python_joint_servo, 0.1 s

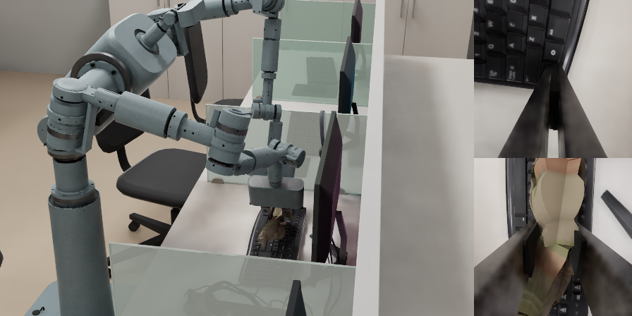R joints 33 85 -13 -73 89 54 -23, 446 5 86, 0 34 -94, 100 1 1, 28. L joints 122 -100 69 98 55 10 10, 384 214 37, -6 -17 -98, -98 -16 9, 0. Camera 669 -1747 1113, -18 89 -42, 98 19 0
right.servo_j([0.572, 1.490, -0.218, -1.273, 1.548, 0.950, -0.409])
right.gripper.move(0.028)
left.servo_j([2.128, -1.747, 1.210, 1.717, 0.968, 0.166, 0.179])
left.gripper.move(0.000)

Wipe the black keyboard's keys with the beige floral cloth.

right.servo_j([0.528, 1.521, -0.219, -1.186, 1.546, 0.942, -0.463])
right.gripper.move(0.023)
